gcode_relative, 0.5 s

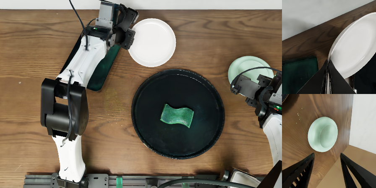R 335 -381 123, 64 -25 -73, 67 -27 69, 62. L 531 84 145, 52 -39 -76, -53 -84 6, 4. Camera 27 29 905, 33 1 -94, 1 -100 -1

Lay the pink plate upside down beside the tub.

T1 G91 G1 X0.0 Y0.0 Z0.0 A0.0 B0.0 C0.0 S61.8
T2 G91 G1 X16.1 Y123.2 Z43.4 A14.2 B-16.8 C-0.1 S0.0
